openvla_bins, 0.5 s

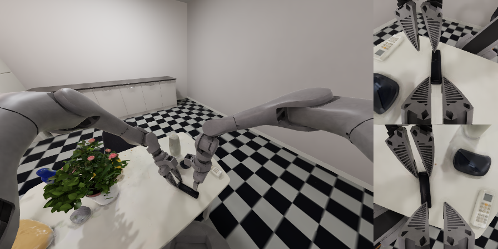R 65 355 616, -4 83 56, 55 -45 71, 50. L -50 367 648, 47 85 24, -48 47 -74, 34. Base. Camera 678, 0 -84 -54

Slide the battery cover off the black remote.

113 141 106 123 119 111 105 128 128 128 128 128 128 51 128 128 128
